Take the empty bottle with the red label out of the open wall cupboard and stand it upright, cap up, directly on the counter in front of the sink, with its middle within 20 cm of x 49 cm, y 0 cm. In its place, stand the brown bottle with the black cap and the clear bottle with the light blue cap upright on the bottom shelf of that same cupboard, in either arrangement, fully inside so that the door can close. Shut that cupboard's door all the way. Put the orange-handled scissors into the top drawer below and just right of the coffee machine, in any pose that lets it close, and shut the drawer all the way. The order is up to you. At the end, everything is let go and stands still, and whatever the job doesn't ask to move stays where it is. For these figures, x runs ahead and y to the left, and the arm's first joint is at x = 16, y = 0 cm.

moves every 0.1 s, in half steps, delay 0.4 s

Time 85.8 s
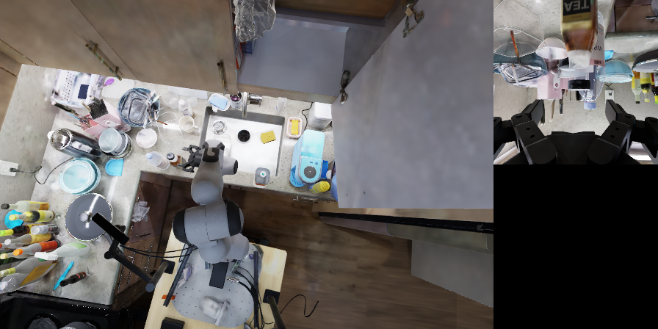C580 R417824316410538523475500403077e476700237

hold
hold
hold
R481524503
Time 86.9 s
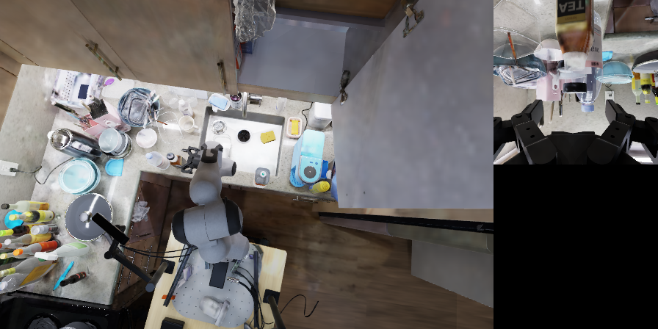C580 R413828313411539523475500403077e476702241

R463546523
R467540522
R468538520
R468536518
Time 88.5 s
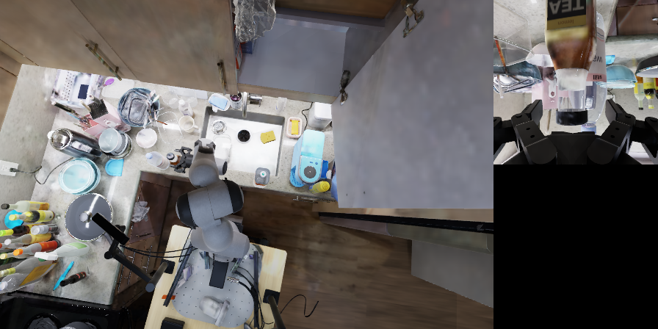C580 R403837317411538523475500403077e476708254

R504502501
R504494499
R502490498
R500490498
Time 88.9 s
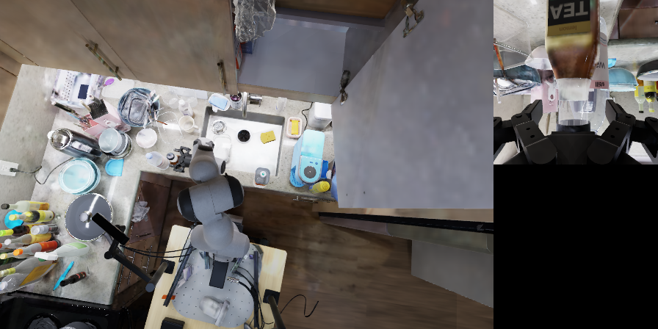C580 R401841318410538523475500403077e477710258

R501490496
R501490496
R503490496
R502490498
R503490496
R503492496
R503496494
R502498492
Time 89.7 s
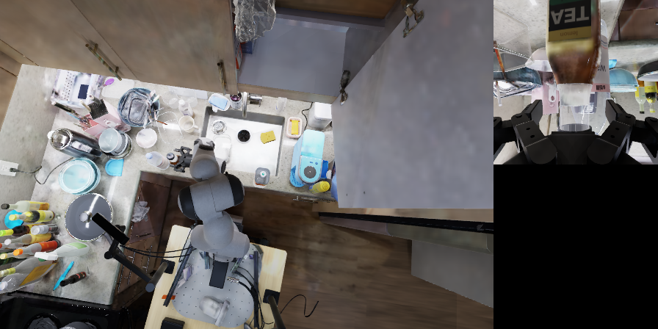C580 R401841318411538523475500403077e477710258

R502500492
R501500494
hold
hold
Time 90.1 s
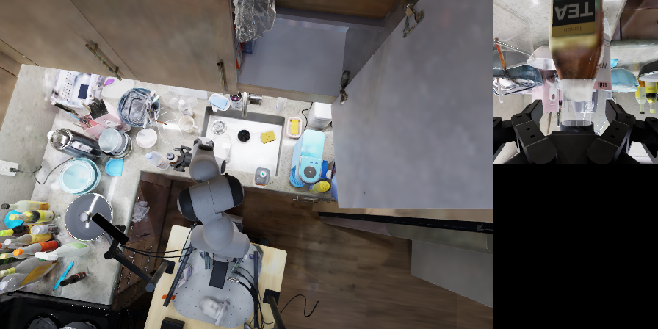C580 R402840318411539523475501403077e477709257

hold
hold
R500500502500500500460
R500500502500500500460
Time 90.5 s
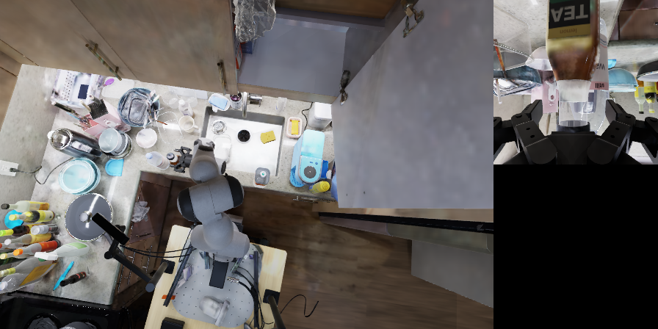C580 R402840317411539523475500403077e477709257

R500500502500500500460
R500500500500500500460
R500500500500500500460
R500500502500500498464
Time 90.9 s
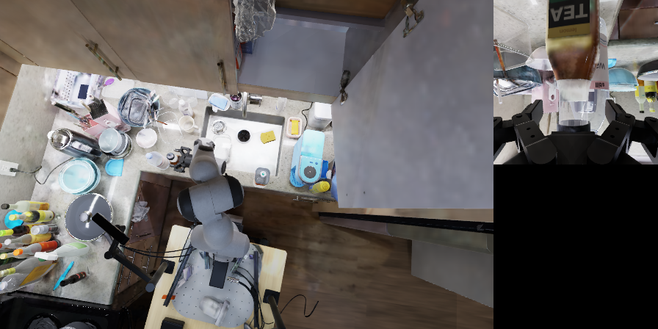C580 R402840317411539523475500403054e477709257

R500500500500500498466
R500500500500500498466
R500500500500500498466
hold
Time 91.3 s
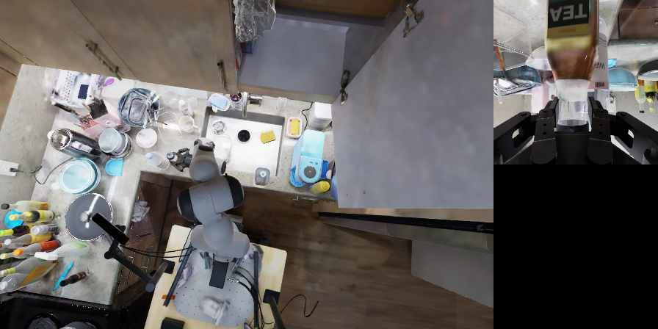C580 R402839317411538523475500403034e476709257

hold
hold
hold
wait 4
R512454502
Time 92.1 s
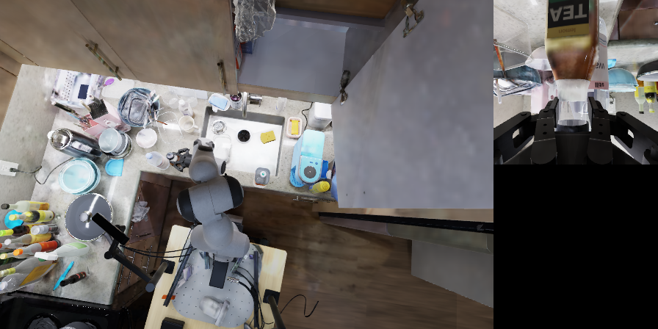C580 R402839317411539523475500403034e476709256

R522406504
R542362506502504502490
R560332503504504503490
R552362496
R567368488504502503490
R580378485502504502490
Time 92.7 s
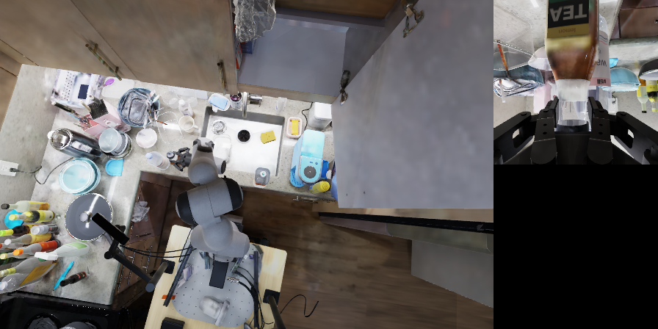C580 R403834319412540524473498404034e475706249

R594372489501506504490
R603364495501508504490
R606356498503508505490
R604354498502508502490
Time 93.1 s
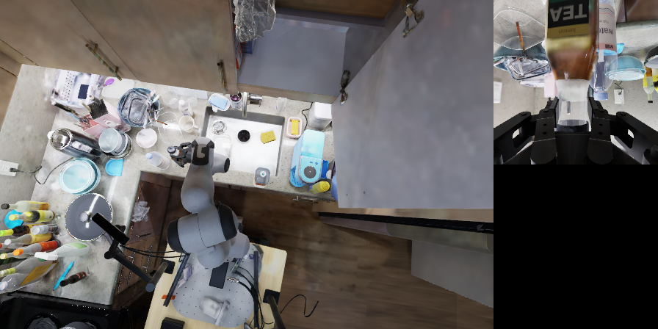C580 R412814320413541528469500405034e472699227

R603354495502508502490
R601356495502510502490
R603360495502510502490
R602362497500510500490
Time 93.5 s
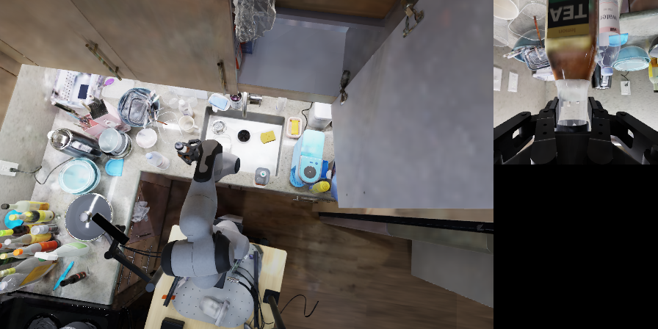C580 R428796322415540534463500407034e469698208

R604362502500508500490
R605358506500508500490
R606358510500508500490
R610360513500510500490
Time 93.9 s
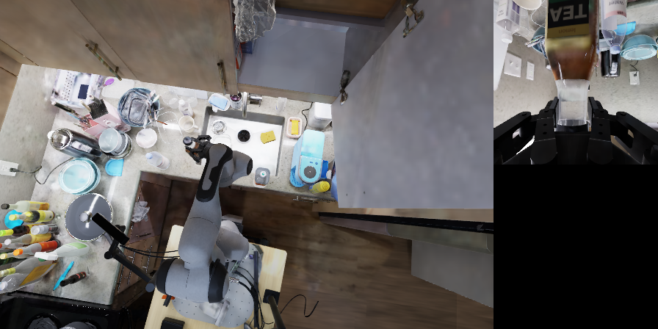C580 R442776322417539541456500410034e465701193

R611360515498510500490
R611362515498510500490
R611362515496510497490
R613364516496512497490
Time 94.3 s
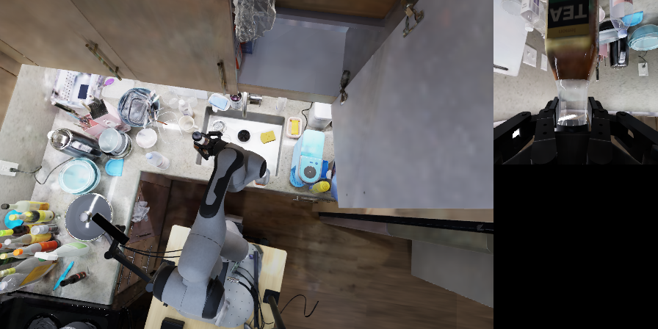C580 R457757323420538547450501414034e463703186

R613366518496512497490
R614368520494514497490
R617370525494514497490
R620372531493514497490
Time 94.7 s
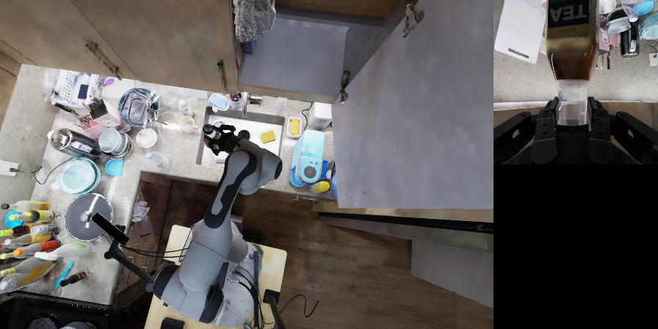C580 R473734324424537554442501418034e463704185

R623376538492514498490
R626378544492514498490
R629380549492516498490
R631380552491518496490
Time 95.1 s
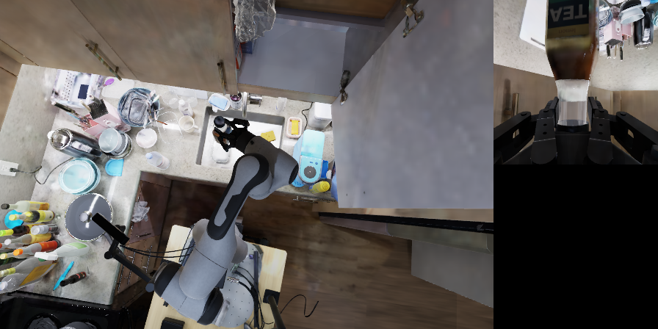C580 R484715324429536561435502424034e463703187

R631380552491518496490
R629378551491520494490
R630382557491522494490
R632386564491526494490
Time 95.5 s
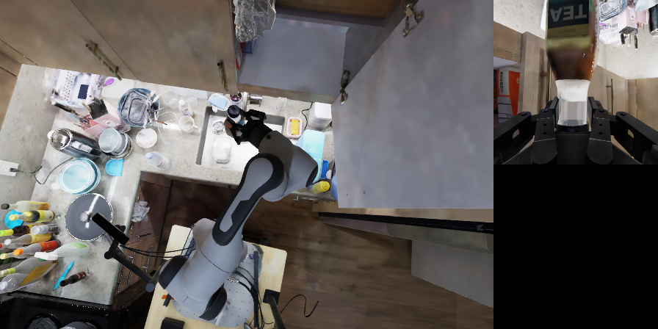C580 R498695327435534568428501431034e467701192

R623414579489530496490
R617442592489534496490
R607464600491536494490
R597488610491540494490
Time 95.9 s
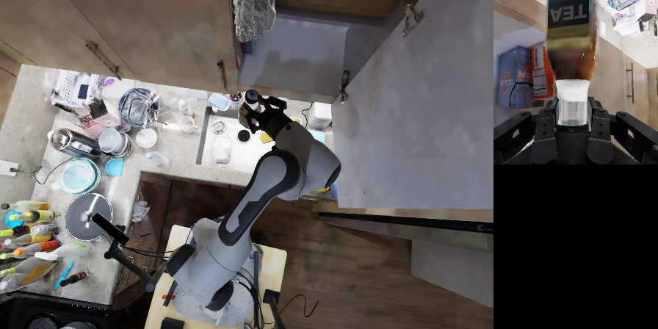C580 R513673331445534576419501441034e474698201

R586504616493542495490
R575512608493538495490
R571518607495538495490
R573520608494540497490
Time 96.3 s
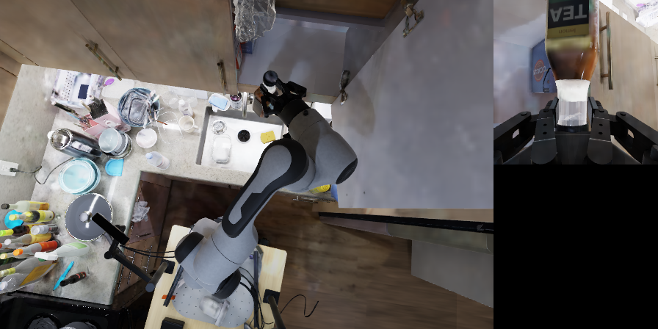C580 R525666341459536584410499456034e478697209

R572518601494540497490
R569524605495536495490
R566526602495530495490
R565526596497524495490
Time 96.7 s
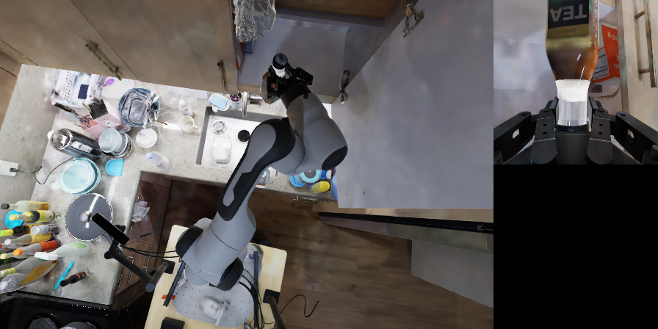C580 R530667354476537590403499475034e479697214

R562522589497520495490
R559518576497516495490
R552516567497512495490
R546516558499510496490
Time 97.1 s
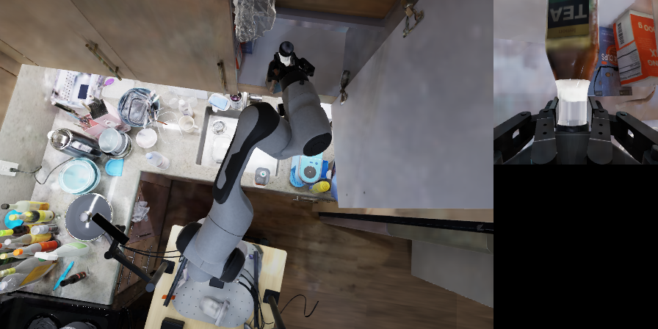C580 R534670363488537592401498488034e480697218

R543516553499508494490
R540516548497506493490
R538516546497506493490
R536516546497506493490
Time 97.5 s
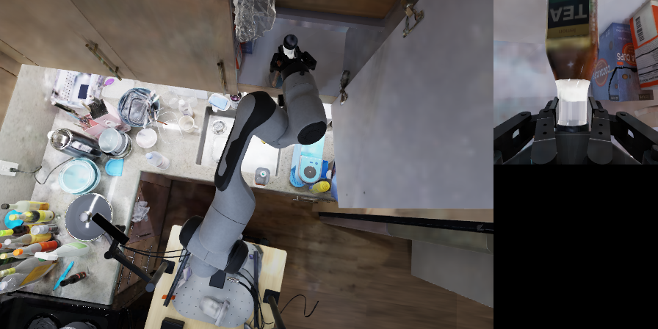C580 R537673370493538592400497493034e482697222

R538516548499506494490
R536514546499504494490
R535512541497504495490
R534508537497504495490
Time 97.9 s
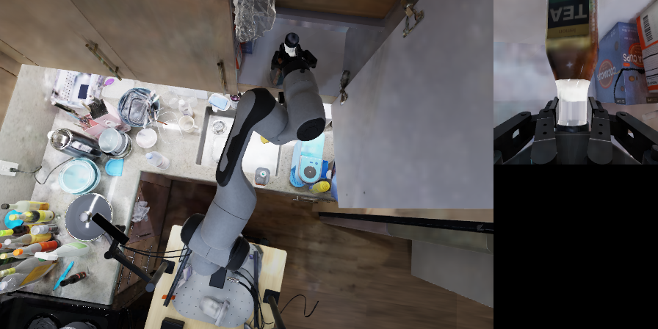C580 R538674372494538592400498495034e482698224

R532506533497504493490
R530506532499502494490
R530506532499502494490
R529506530
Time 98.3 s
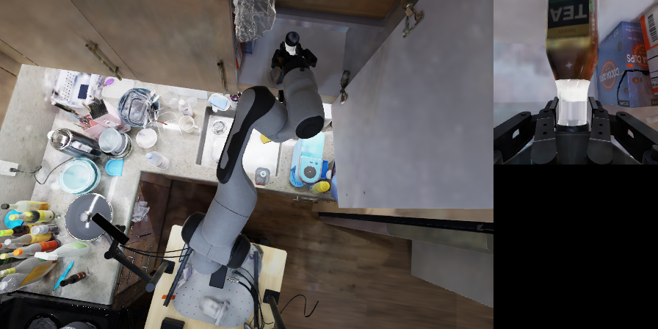C580 R539675374495538592400497496034e483698225

R524506525
R517506518
R511506508
R504506501
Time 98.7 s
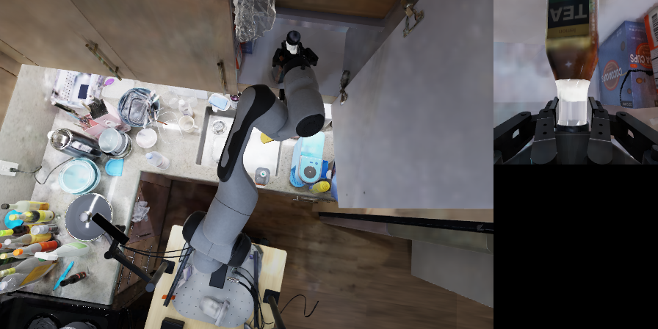C580 R541676376497538592400499497034e484698227

R499506494
R498506491
R498504491
R498504491
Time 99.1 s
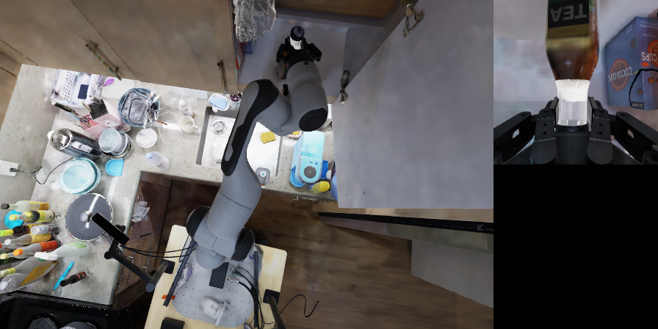C580 R543676379497538593400500497034e486699230

R498504491
R498504491
R498504491
R498504491
R498506491
R497506493498500500530
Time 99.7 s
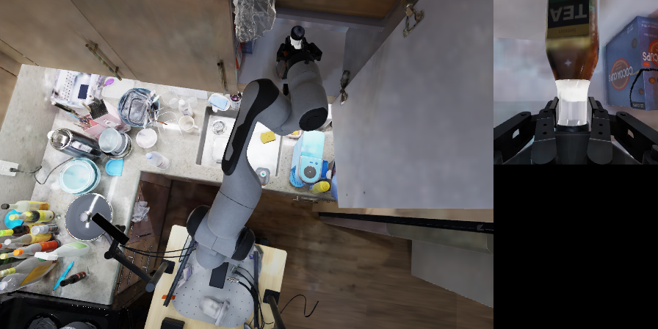C580 R543676379497538593400500497034e486699230

R495506493498500500530
R495506493498500500530
R495506495498500500524
R496506497498500500512
R498506502
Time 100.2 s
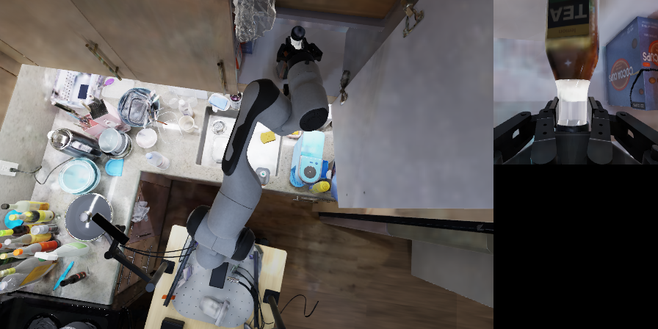C580 R543676378497538592400500497046e486699230

R499506504
R499502504
R499500504
R501498504
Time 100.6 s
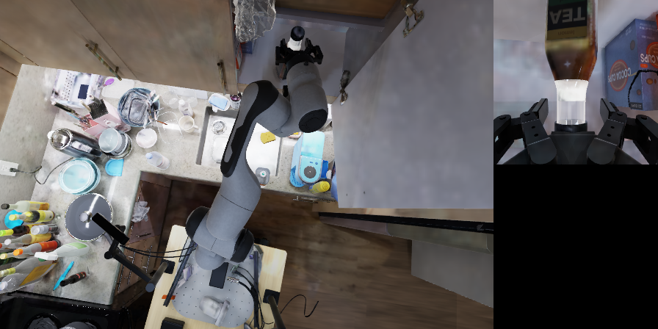C580 R543676377498539592400501497064e485699229

R501498504
R501498504
R501498504
R497498473502496500500
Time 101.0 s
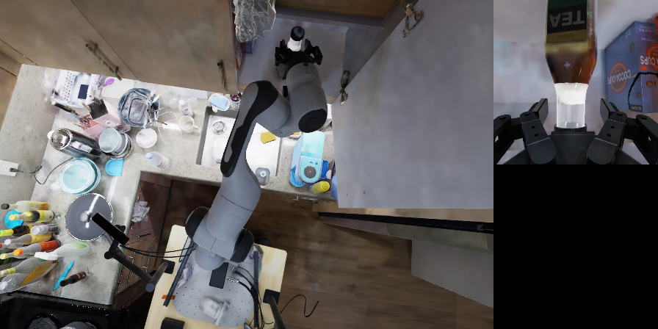C580 R543677377497539592400501497064e485698228

R492498444502490500500
R488498414500486500500
R488498416502486500500
R484498405502486500500
R478502404504484501500
R475508397504480501500
R481508417504484501500
R470518421504482501500
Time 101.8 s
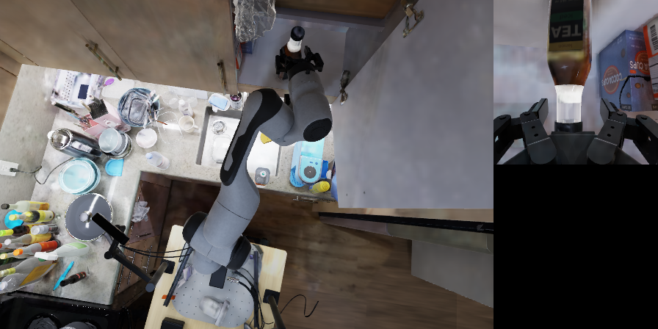C580 R542676368493540591400501492064e482698222

R459528425506478501500
R448538423506474501500
R457530437506480501500
R449536447506480501500
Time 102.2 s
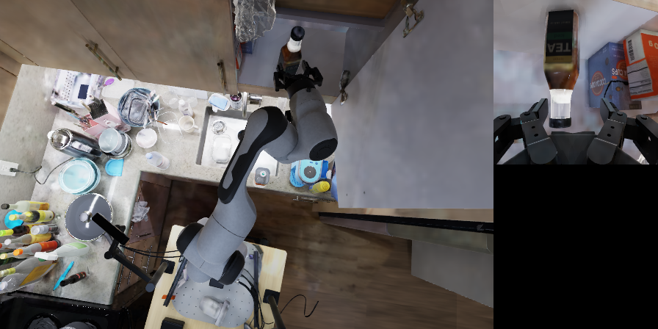C580 R539677354486541590401500484064e478697213

R438544460508478502500
R425554465508474502500
R440544472507478503500
R438546474509478504500
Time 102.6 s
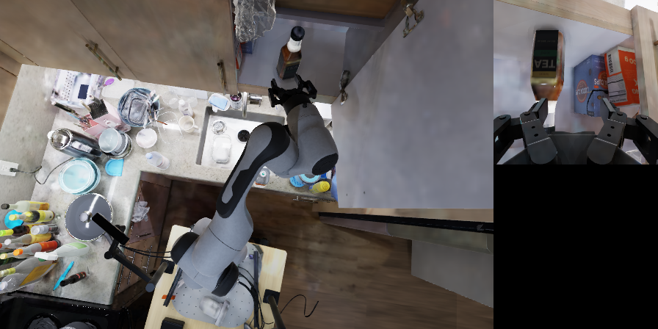C580 R534682347479542588403500477064e474697206

R435546475509476504500
R428554474510474502500
R441542479510478502500
R439542476509478504500
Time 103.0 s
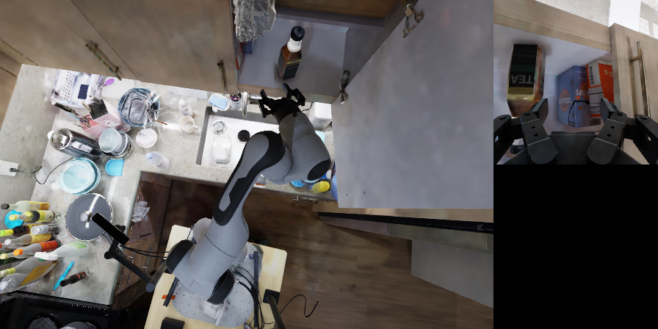C580 R525690343470542586405500467064e471698201

R435542475511478504500
R428548474511476504500
R441538479511480504500
R439540476509480504500
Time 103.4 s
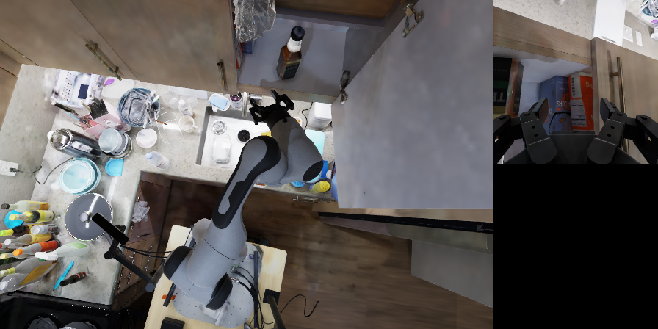C580 R516699341462542582409499458064e470699197

R437540476509478504500
R430546474511476504500
R443534479511480504500
R441536479511482504500
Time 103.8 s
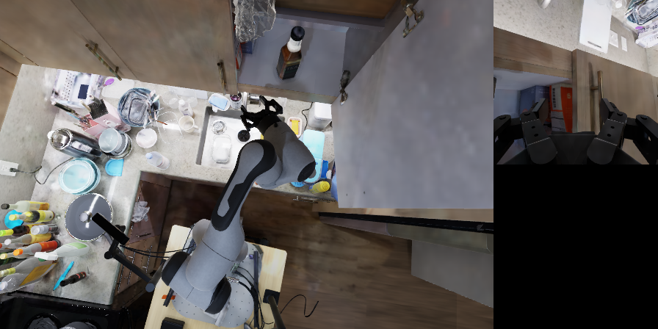C580 R507709339453542578414499449064e469700193

R437538478511480506500
R429544476511478506500
R441532479511482506500
R441534480511484506500
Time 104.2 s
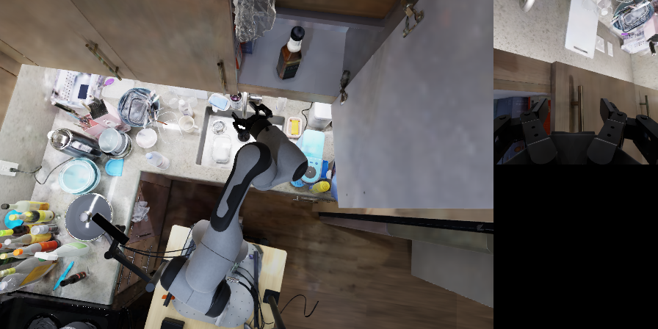C580 R499716337447542573419499442064e468701190

R437536480511484504500
R429542478511482504500
R441532480511484504500
R436534482511484504500
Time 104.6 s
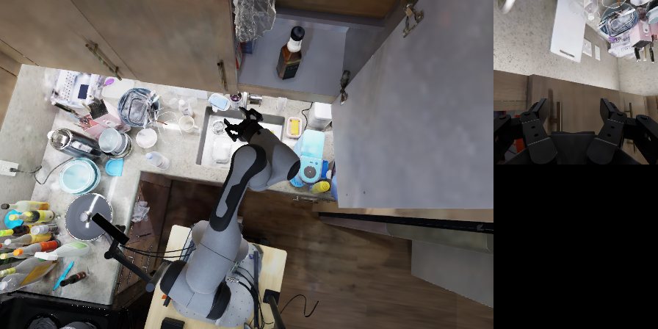C580 R489725334440542568425498434064e468702188

R434536481511486506500
R426542482509484506500
R440532484509488504500
R438534484509488504500
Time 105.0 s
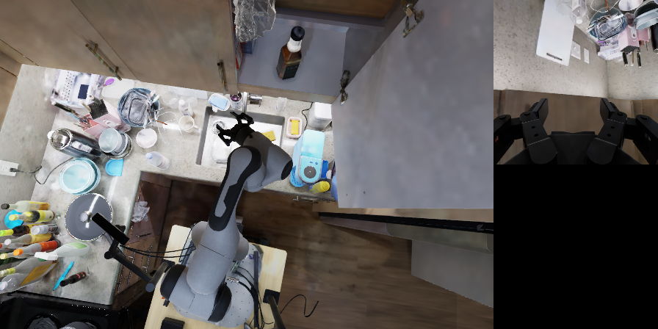C580 R482732332435542564430498429064e468703186

R436534486511488504500
R428540484511488504500
R441530489511490504500
R441534489509492504500
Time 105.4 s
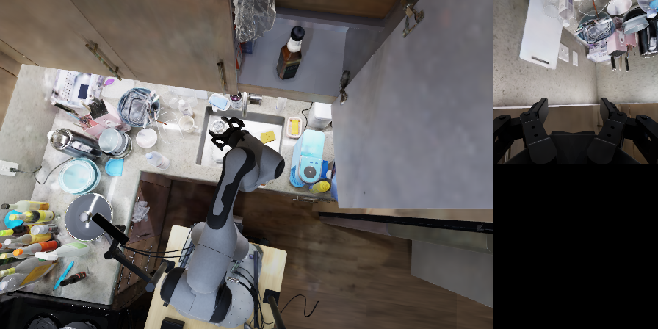C580 R473740330430541558435498424064e469703184

R439536488509492504500
R431542489509492504500
R445532491510494502500
R443534491510494502500
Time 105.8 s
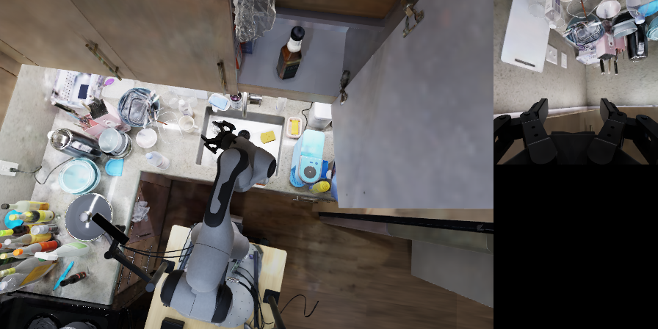C580 R464748327426541553441497420064e469703183

R441534491511494504500
R431540489511492504500
R445532491509494504500
R442538493508494502500
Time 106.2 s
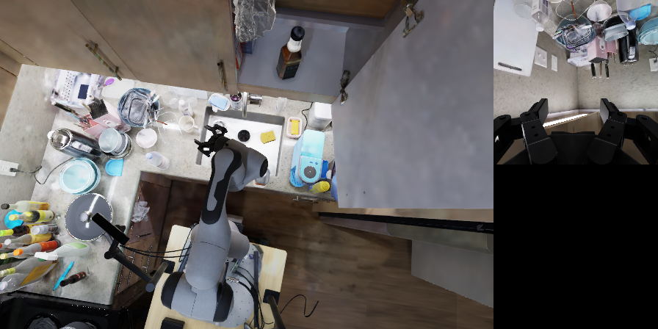C580 R455756325423541549445497416064e470703183

R440538495509494504500
R432546495509492504500
R445538500507494503500
R443544501506494503500
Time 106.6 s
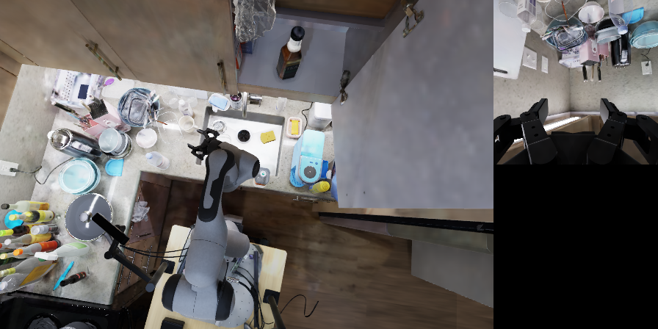C580 R445763322420540545450498413064e470703183

R440548505506494503500
R431556507506492503500
R443548509506494503500
R441552509506492503500
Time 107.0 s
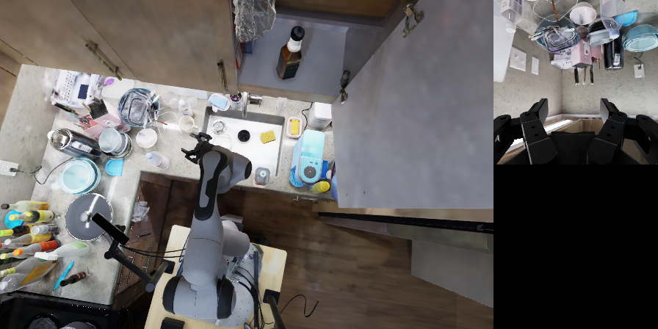C580 R437769319418539542453498412064e471703183

R437554510506492503500
R429560509506492503500
R441550511504494503500
R437554508504494503500
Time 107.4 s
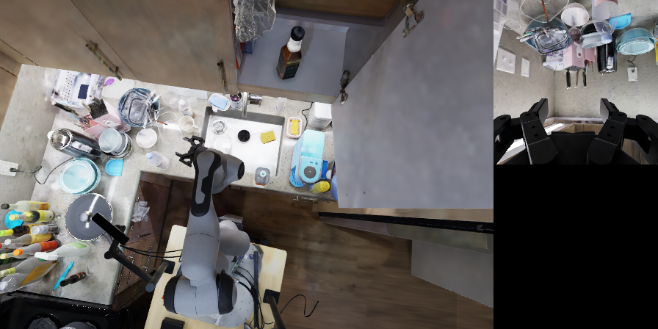C580 R428777317416539538458499409064e472702187

R435556508504492503500
R427562506504492503500
R441552511504494503500
R437554512504494503500
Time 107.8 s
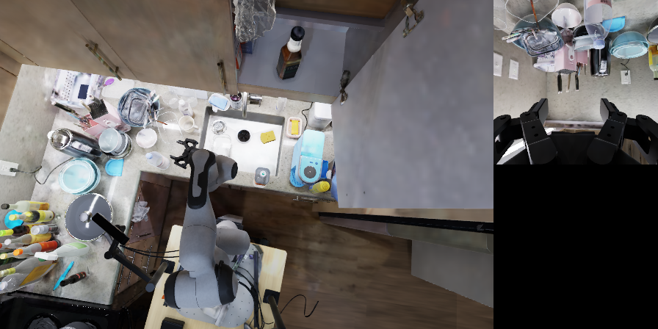C580 R420784315414539534462499407064e472700192

R432554513504494503500
R426556514504492503500
R433550518504494501500
R439546521504494501500
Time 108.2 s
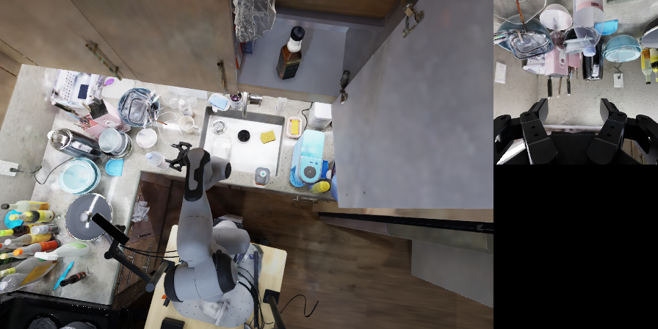C580 R411793312413538530467499405064e472698200

R446540524
R450536525504498503500
R455532524
R459528523504500503500
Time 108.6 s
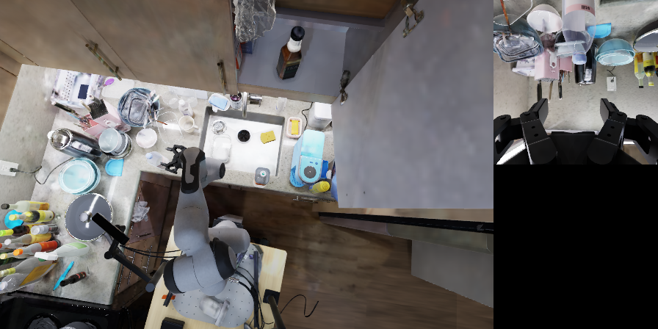C580 R403800310411539525472499404064e471698207

R465524524
R467520522504500503500
R469520523
R469518523
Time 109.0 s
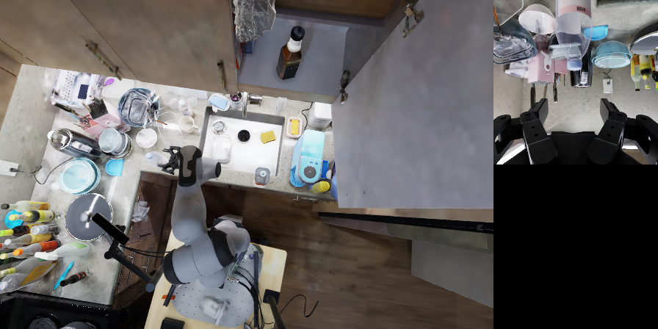C580 R398804310411538523474499403064e471697212

R469518523504500501500
R473516523
R477512524
R483510525
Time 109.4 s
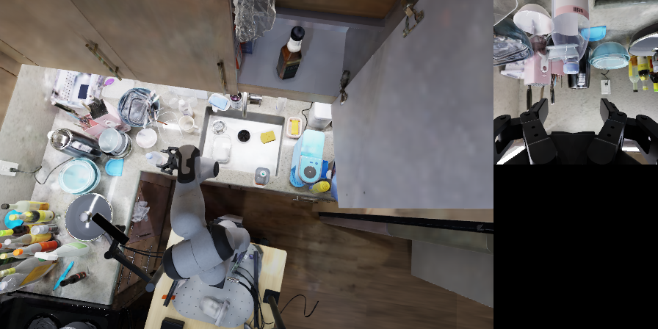C580 R396806309410538522476498403064e470697216

R485508524504504503500
R485508524504504503500
R486506520
R491506517
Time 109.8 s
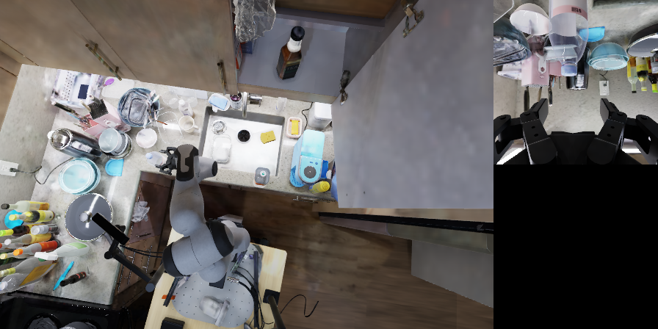C580 R394807309410538521477498403064e470697218

R496504511
R501500506
R504498501
R504494499
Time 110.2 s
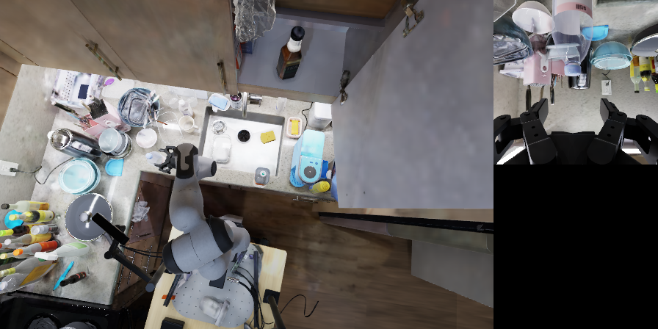C580 R393808312410537523476500403064e470698221

R505494497
R503494496
R503494494
R501494494
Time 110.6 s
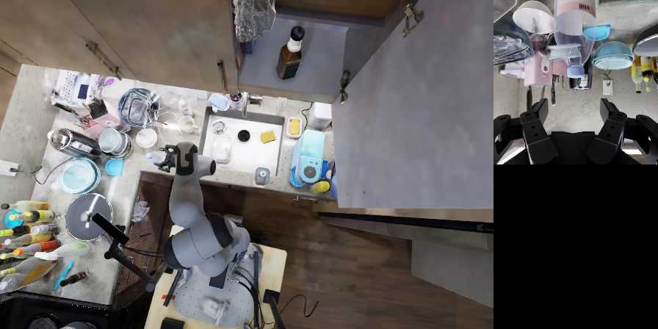C580 R392809313410537523475499403064e470698223

R501494494
R503494494
R503494494
R503494496
R486518499
R469544504
R456562506
R448576508
R444578514
